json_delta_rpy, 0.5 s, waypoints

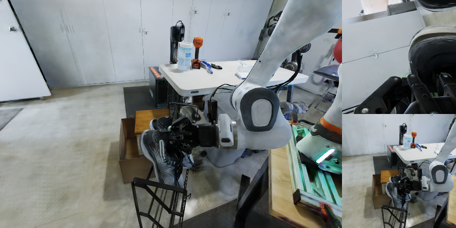R 528 366 44, 92 32 -22, -27 12 -96, 23. Camera 339 676 370, 40 -73 -55, -86 -50 4

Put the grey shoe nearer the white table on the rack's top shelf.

{"arm": {"position": {"x": 7.5, "y": 3.0, "z": -17.4}, "rotation": {"roll": -1.3, "pitch": -0.2, "yaw": -0.4}, "grip": 0.72}}
